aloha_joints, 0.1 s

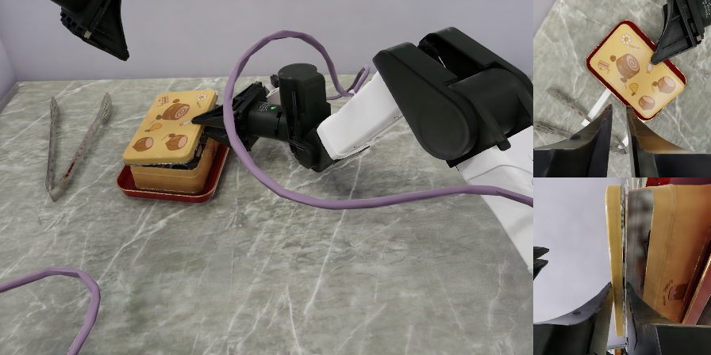R joints 32 148 92 46 -28 82, 474 128 79, 48 87 -14, -1 -15 -99, 14. L joints 0 118 116 -58 34 43, 486 238 213, 41 -55 -72, -80 -61 1, 19. Camera -138 12 516, 73 2 -68, 0 -100 -2
[0.007, 2.057, 2.016, -1.006, 0.588, 0.752, 0.22, 0.558, 2.575, 1.607, 0.810, -0.492, 1.437, 0.16]

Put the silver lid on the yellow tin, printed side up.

[0.007, 2.057, 2.016, -1.006, 0.588, 0.752, 0.21, 0.551, 2.579, 1.592, 0.803, -0.507, 1.437, 0.00]
